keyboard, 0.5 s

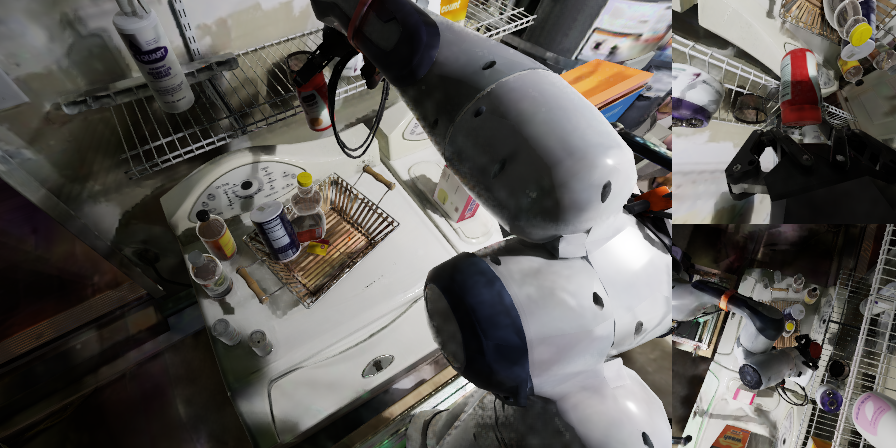R -62 411 637, -58 77 27, -45 -2 -89, 63. Camera 825, 0 84 54, 100 0 0

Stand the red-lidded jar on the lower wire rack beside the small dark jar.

> a61 r23 w58 i8 e17 j6 x40
